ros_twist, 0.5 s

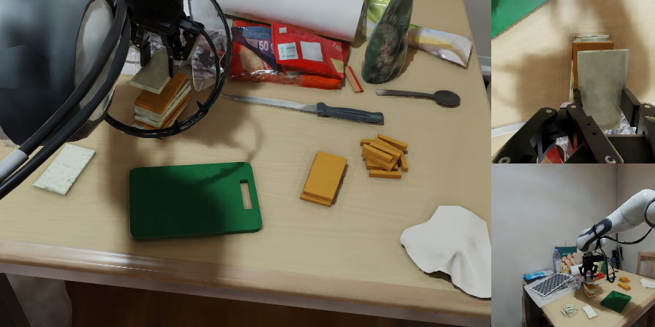R 756 -59 117, 1 0 -100, 32 95 1, 44. Camera 22 -199 743, 66 -1 -75, 7 -99 8

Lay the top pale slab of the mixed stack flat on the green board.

twist: {linear: {x: 0.000, y: 0.000, z: -0.001}, angular: {x: 0.00, y: 0.00, z: 0.00}}
gripper: {position: 0.034}
